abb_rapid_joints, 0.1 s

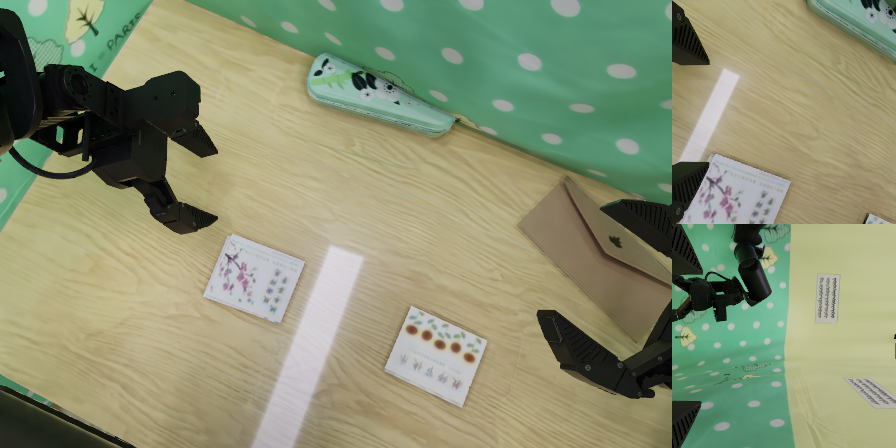R joints 32 -55 -17 -114 -66 -13 68, 349 -210 306, 22 96 17, 97 -22 0, 108. L joints -26 65 -34 -136 44 75 -28, 338 169 60, 14 -38 -92, -90 -43 4, 88. Camera 184 -72 765, 23 9 -97, 38 -93 0
T_ROB_R: MoveAbsJ [32.4,-55.1,-17.2,-114.2,-66.1,-13.0,68.1], vmax, fine, tool0;
T_ROB_R: g_MoveTo 107.6;
T_ROB_L: MoveAbsJ [-26.3,64.8,-33.5,-136.2,44.5,75.5,-27.8], vmax, fine, tool0;
T_ROB_L: g_MoveTo 87.8;

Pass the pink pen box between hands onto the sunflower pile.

T_ROB_R: g_MoveTo 107.8;
T_ROB_L: MoveAbsJ [-26.9,68.7,-34.3,-134.3,46.8,72.0,-27.5], vmax, fine, tool0;
T_ROB_L: g_MoveTo 87.6;
